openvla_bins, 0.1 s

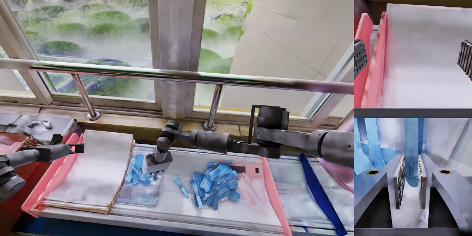R -106 262 792, -20 56 80, 94 -12 32, 11. L -436 114 713, 0 1 100, 100 5 0, 81. Base. Camera 747, 3 -72 -69

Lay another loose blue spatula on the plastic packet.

127 128 129 128 128 128 30 128 128 128 128 128 128 255 128 128 128
